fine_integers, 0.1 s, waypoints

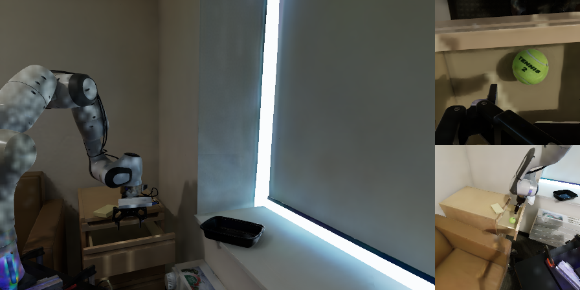R 597 112 -31, 5 12 -99, -76 64 4, 89. Camera -371 -820 530, 88 45 -13, 46 -89 2
59652,11226,-3117,-12797,27625,1273,8940

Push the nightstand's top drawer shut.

55393,7245,-2100,-12963,27568,1805,8931
